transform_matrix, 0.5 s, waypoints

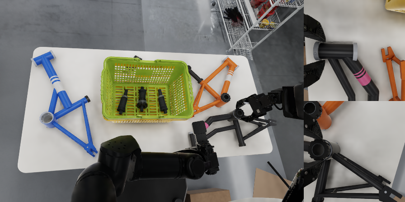R 380 -408 88, 1 -1 -100, -96 -28 -1, 49. L 227 -178 25, 22 -27 -94, 7 -95 29, 43. Camera 150 212 894, 33 -21 -92, -7 -98 20
right matrix: 0.284 -0.959 0.014 0.380 -0.959 -0.284 -0.005 -0.408 0.009 -0.012 -1.000 0.088; gripper: 0.049
left matrix: 0.974 0.073 0.215 0.227 0.131 -0.955 -0.267 -0.178 0.186 0.288 -0.939 0.025; gripper: 0.043

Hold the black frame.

right matrix: -0.531 -0.846 0.050 0.378 -0.847 0.531 -0.010 -0.406 -0.018 -0.048 -0.999 0.086; gripper: 0.034
left matrix: 0.974 0.073 0.215 0.228 0.130 -0.955 -0.267 -0.178 0.186 0.288 -0.939 0.025; gripper: 0.026
